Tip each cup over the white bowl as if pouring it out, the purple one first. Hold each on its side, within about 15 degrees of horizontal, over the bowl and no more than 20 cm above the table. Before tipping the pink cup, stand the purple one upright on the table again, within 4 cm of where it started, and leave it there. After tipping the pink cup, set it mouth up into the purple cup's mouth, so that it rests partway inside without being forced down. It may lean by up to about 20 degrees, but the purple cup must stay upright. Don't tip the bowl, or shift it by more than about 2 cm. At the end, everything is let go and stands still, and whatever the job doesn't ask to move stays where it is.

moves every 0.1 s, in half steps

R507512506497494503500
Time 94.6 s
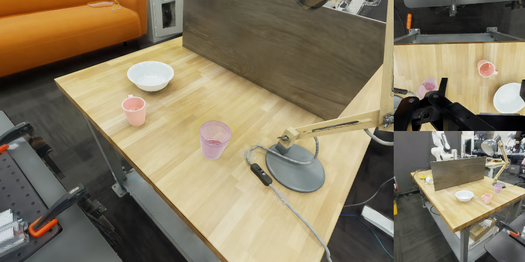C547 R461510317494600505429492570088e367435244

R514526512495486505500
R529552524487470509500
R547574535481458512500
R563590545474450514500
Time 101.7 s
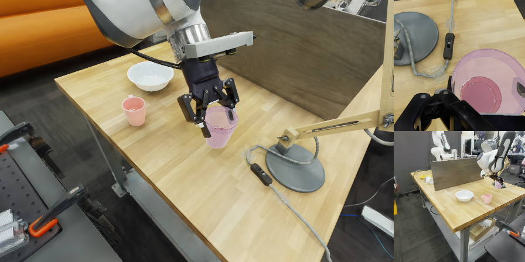C547 R520582326541570442418501443072e429448317

R492490500
R494498500
R498504500
R500506500
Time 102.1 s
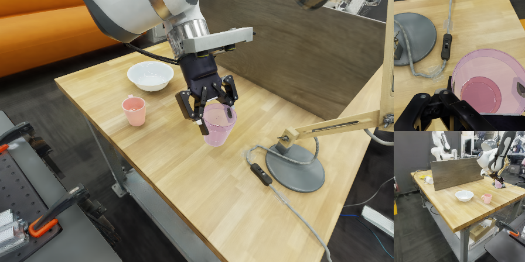C547 R519580326540571442418500443072e428446316

R501504502
R501504502
R503504503
R504504501
R504504501
R504504501
R504504501
R494500517
R481496532
R458488566502500500490
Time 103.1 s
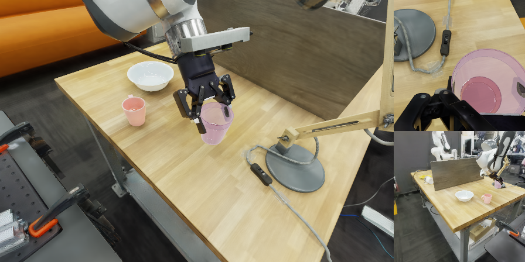C547 R517581329539571442418499443072e428447317

R441480594
R424470619502500499490
R414464633502500499490
R412460636504502499490
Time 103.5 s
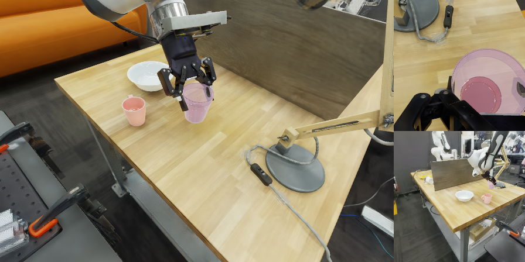C547 R505579346538573443418498442072e423446320

R412460634506502500490
R415466631512504503490
R417470630517504506490
R420478626526504513490
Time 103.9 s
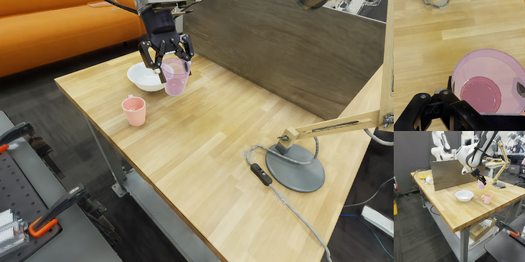C547 R490575367535578448418498442072e419446323

R423482623532502519490
R430488614541502525490
R434492611548500529490
R443496603554500532490
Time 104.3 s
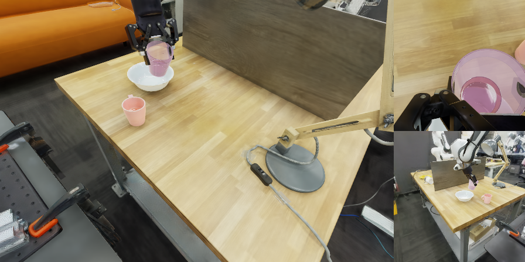C547 R477574386522591464417498444072e418445322

R447496596557500535490
R453498581559498536490
R456500567561498536490
R466500545563498537490
